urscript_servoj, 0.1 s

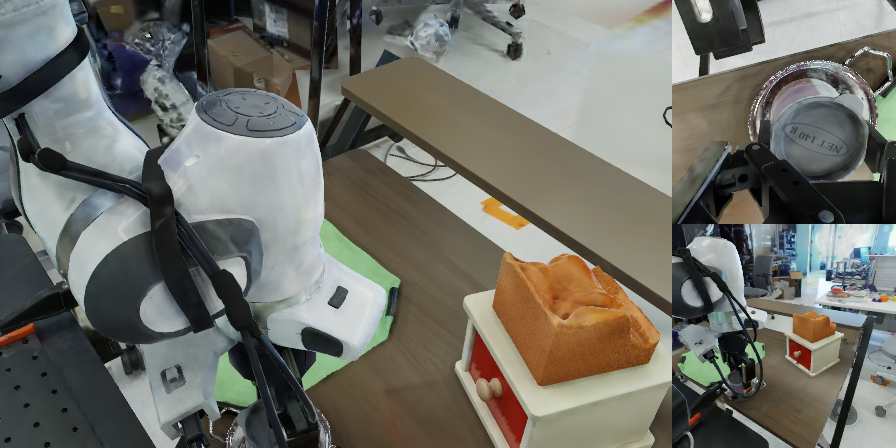R joints -16 30 2 -141 -14 172 13, 444 -82 42, -1 0 -100, 20 98 0, 66. Camera 271 -428 614, 43 63 -64, 83 -56 0
servoj([-0.2749, 0.5278, 0.0429, -2.4689, -0.2510, 2.9998, 0.2278])
rq_move(66)

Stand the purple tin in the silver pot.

servoj([-0.2745, 0.5280, 0.0427, -2.4684, -0.2518, 2.9998, 0.2320])
rq_move(182)
